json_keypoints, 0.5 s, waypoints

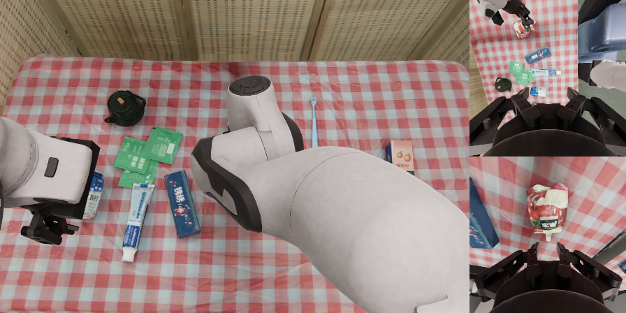R 450 -44 68, -29 -13 -95, 42 -91 0, 40. L 339 250 324, 4 -2 -100, -100 -1 -4, 85. Camera 233 -7 846, 37 3 -93, 11 -99 1
{"right": {"points": [485.4, -28.0, 181.4, 437.4, -16.9, 67.9, 462.9, -71.3, 67.7]}, "left": {"points": [333.2, 252.3, 443.8, 286.1, 249.6, 321.6, 390.9, 250.2, 326.3]}}

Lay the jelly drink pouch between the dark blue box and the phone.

{"right": {"points": [482.0, -30.4, 239.7, 432.4, -20.7, 126.7, 458.5, -75.3, 126.8]}}
